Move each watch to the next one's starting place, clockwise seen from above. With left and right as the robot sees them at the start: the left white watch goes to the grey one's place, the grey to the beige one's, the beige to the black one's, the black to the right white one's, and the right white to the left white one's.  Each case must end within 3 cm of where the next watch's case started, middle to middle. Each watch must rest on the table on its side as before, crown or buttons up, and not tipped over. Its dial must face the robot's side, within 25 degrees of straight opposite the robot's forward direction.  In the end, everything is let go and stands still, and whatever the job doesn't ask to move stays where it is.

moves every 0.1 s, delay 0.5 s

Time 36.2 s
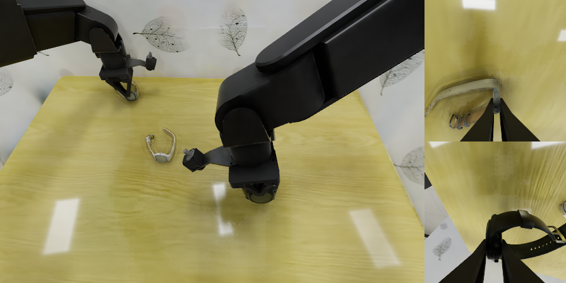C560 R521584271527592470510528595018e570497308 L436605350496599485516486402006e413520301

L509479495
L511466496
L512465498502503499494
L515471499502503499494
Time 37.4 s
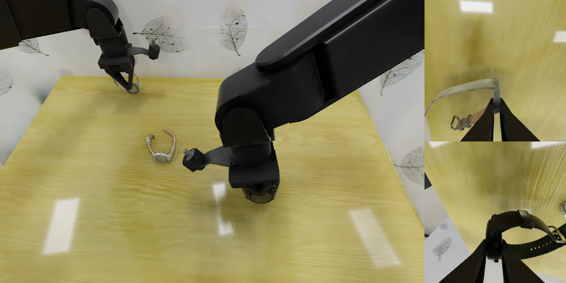C560 R521584271527592470510528595018e570497308 L442596348497599483516484403006e411514299

hold
hold
hold
L509500497
L517500494
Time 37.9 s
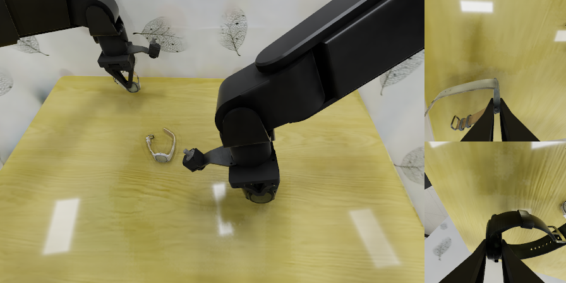C560 R521584271527592470510528595018e570497308 L442594348497599484515484402006e411513299

L534501488500504500494
L546501484500505500494
L557502479499507499494
L567502477499508499494e529493515
L570502476499508499494e535493516
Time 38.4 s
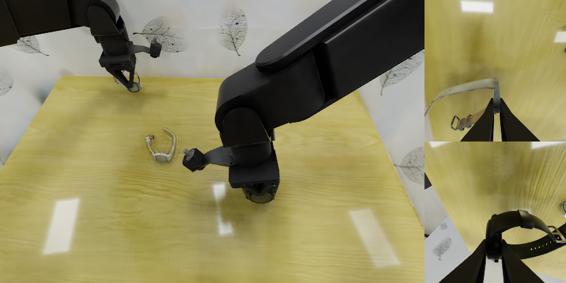C560 R521584271527592470510528595018e570497308 L444594347497599484516485402006e411513300

L566501477500509501494
L565502477500508500494
L565504475499507499494
L562505476499507499494
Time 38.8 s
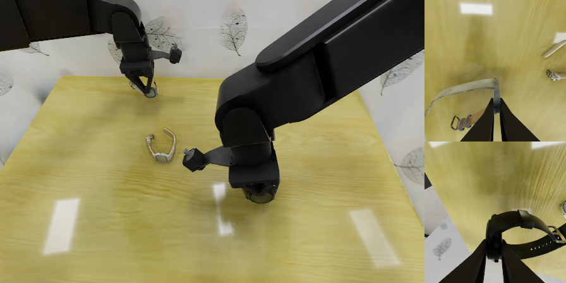C560 R521584271527592470510528595018e570497308 L459595342497599484515485402006e414512301

L558507477499507499494
L541518482498504499494e535510508
L526528486498503499494e527516506
L508528493
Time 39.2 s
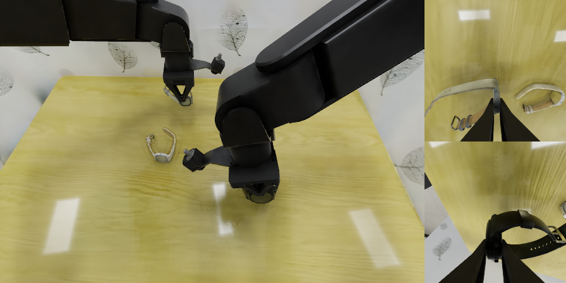C560 R521584271527592470510528595018e570497308 L483595334495599485508486401006e428511307

L501525498
L500518502
L502515503
L503512501500499501524
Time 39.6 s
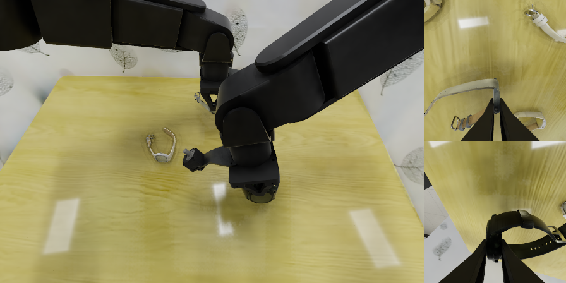C560 R521584271527592470510528595018e570497308 L502597328496599486500486401006e440512310

L503510500499499501524
L502507500499500500519
L502507501
L501507500
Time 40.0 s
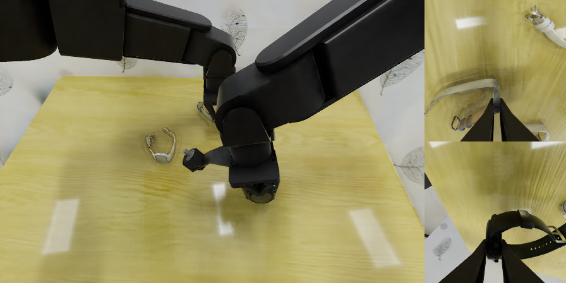C560 R521584271527592470510528595018e570497308 L503604326495599485500485401006e443516311

L501507500
L502505499
L502502500
hold
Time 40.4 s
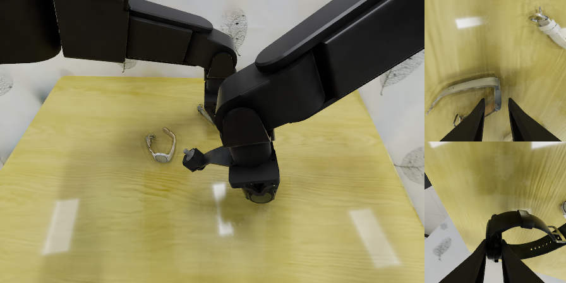C560 R521584271527592470510528595018e570497308 L503605327495599485500485401029e444517311

hold
hold
hold
hold
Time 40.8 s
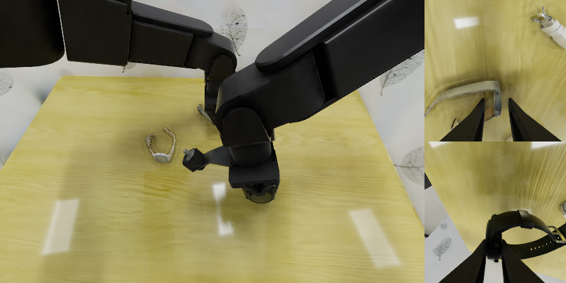C560 R521584271527592470510528595018e570497308 L503606326495598484501484401029e444518311

L501491502
L501481503
L497464502
L493448502
L475457486502504498500
L454480470502505499500
L442496454499506500505
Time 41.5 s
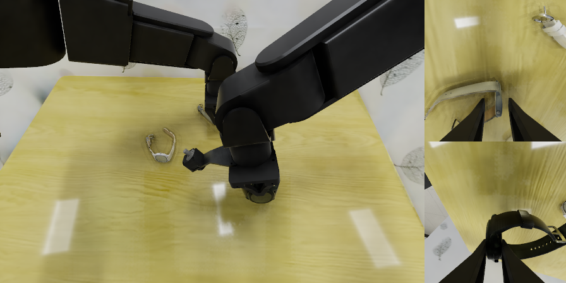C560 R521584271527592470510528595018e570497308 L503606326494598483501483401029e444517311

L444499448498507500505
L452496454499507500505
L456493460499506500500
L469493471500505499500
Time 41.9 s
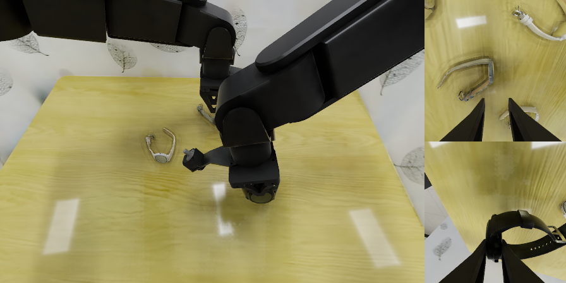C560 R521584271527592470510528595018e570497308 L498593325494599485499485401029e437509309

L477494478500503499500
L489494488e485500490
L495494494e491500494
L500495497
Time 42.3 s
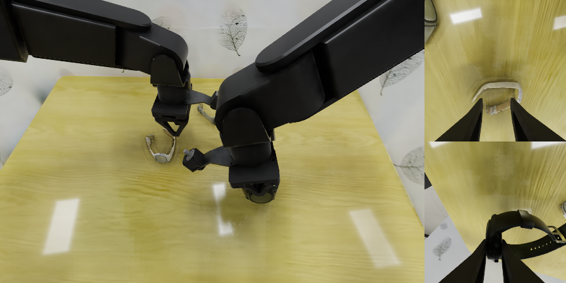C560 R521584271527592470510528595018e570497308 L477594309492599485493484401034e416507302

L500496496
L500497496
L499497497
L500497499
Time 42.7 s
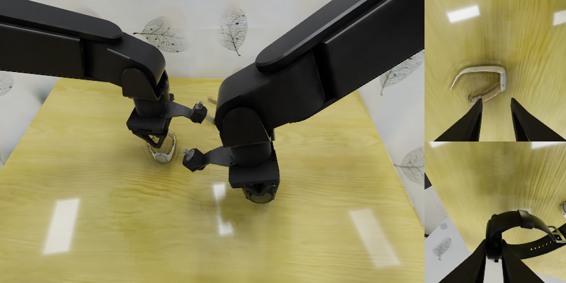C560 R521584271527592470510528595018e570497308 L469594303492599485491484402035e408507297

hold
hold
hold
hold
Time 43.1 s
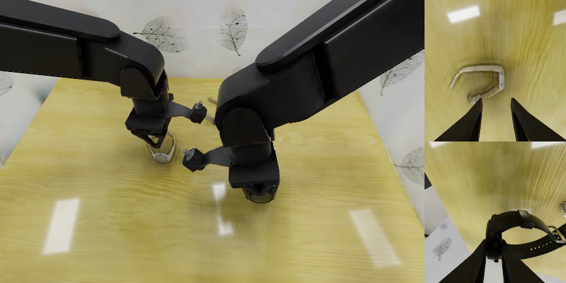C560 R521584271527592470510528595018e570497308 L469594303492599485490484402035e407507297

L499507497
L498514494500498500500
L496522490
L496529487
L496526489
L496523492e497524499
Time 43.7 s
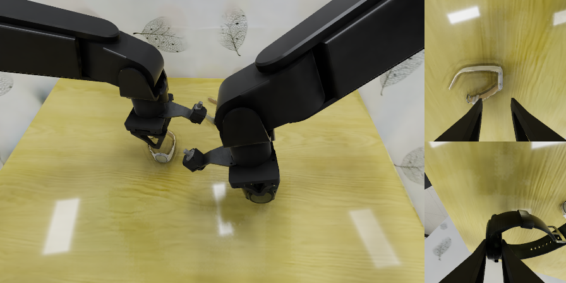C560 R521584271527592470510528595018e570497308 L469593302493599485489484402035e407507296

L497518496e496521498
L499517497
L498509502500498501465
L498505504500498501465
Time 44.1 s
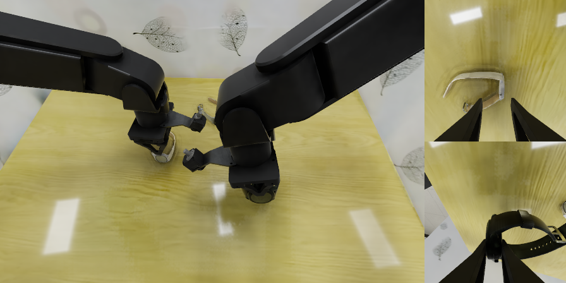C560 R521584271527592470510528595018e570497308 L469600301494599487490486401035e406512296

L498504503500498501479
L498504503500498501494
L498504503500499501494
L498504503500499501494
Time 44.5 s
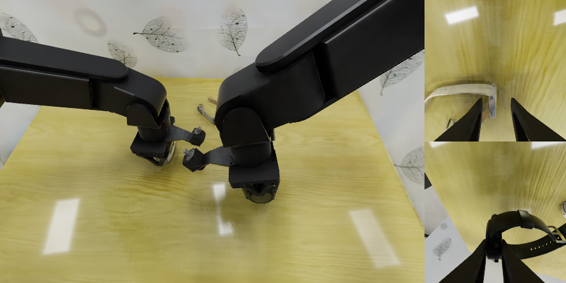C560 R521584271527592470510528595018e570497308 L468606297493599485489484402028e406518296

L498497503
L498490502
L496477506
L496465510
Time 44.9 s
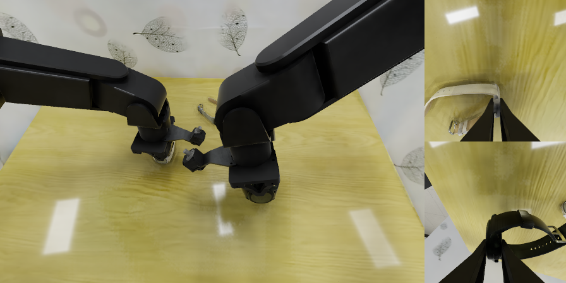C560 R521584271527591470510528595018e570497308 L468606297493599485490484402007e406518296

L495465518503500499494
L495474517
L496487508
L497492508
L499494505
